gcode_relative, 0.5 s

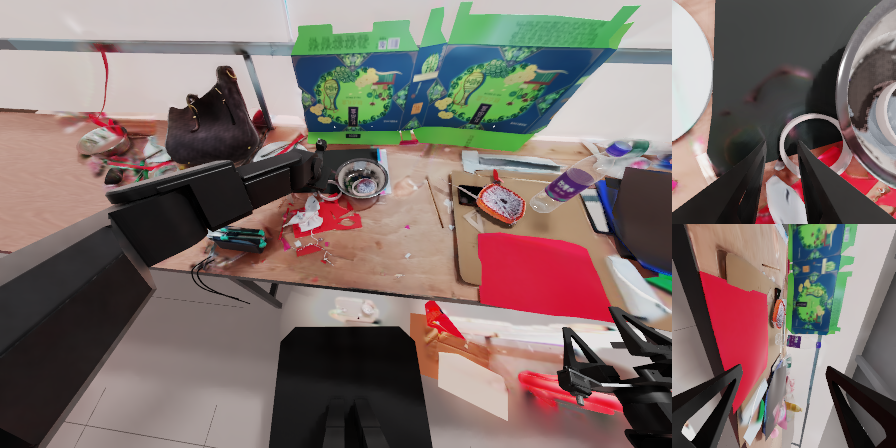R 250 -415 141, 97 -7 -24, 24 -2 97, 95. L 680 94 29, 37 -13 -92, -34 -94 0, 34. Base. Camera 216 28 566, 50 2 -86, 0 -100 -2

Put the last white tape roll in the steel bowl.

T1 G91 G1 X0.0 Y0.0 Z0.0 A0.0 B0.0 C0.0 S96.2
T2 G91 G1 X-2.5 Y0.4 Z-3.6 A-0.1 B0.6 C0.0 S0.0
